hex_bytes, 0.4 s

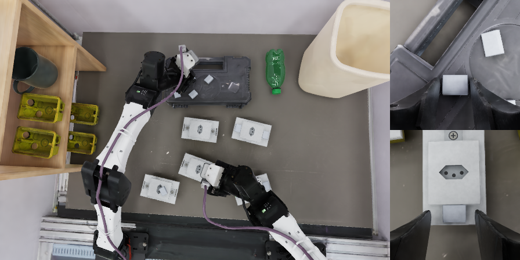R 11 784 -62, -74 62 26, 34 2 94, 50. L -64 782 283, 67 56 48, 59 0 -81, 35. Camera 861, -6 99 11, 100 6 0

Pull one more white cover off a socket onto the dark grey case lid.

8037FD8077FB80C7FE6DD7F77FE8047FC7FF7E99AF
